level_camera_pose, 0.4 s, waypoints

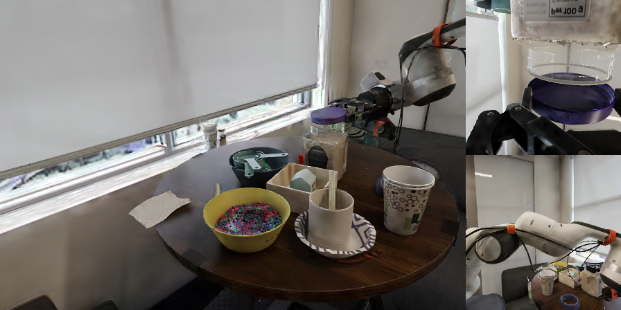R 254 228 780, -91 9 -40, 41 2 -91, 86. Camera 401, -3 38 92, 100 7 0
R564557445409509460541502409086

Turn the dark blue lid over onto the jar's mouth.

R565562447409495458542502409076
